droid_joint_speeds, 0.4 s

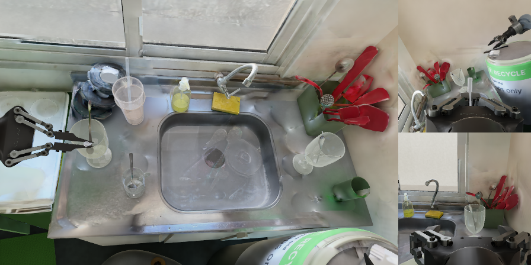R joints -122 53 120 120 65 -34 -55, 303 -453 273, 89 37 -27, 38 -92 1, 103. L joints 122 -15 -134 -116 -73 27 76, 283 216 412, 33 -89 -32, -91 -21 -36, 6. Camera 142 59 863, 45 -4 -89, 26 -95 18

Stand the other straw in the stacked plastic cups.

[0.00, 0.00, 0.00, 0.00, 0.00, 0.00, 0.00, 0.00, 0.10, 0.31, 0.18, 0.35, -0.18, 0.03, -0.31, 1.00]
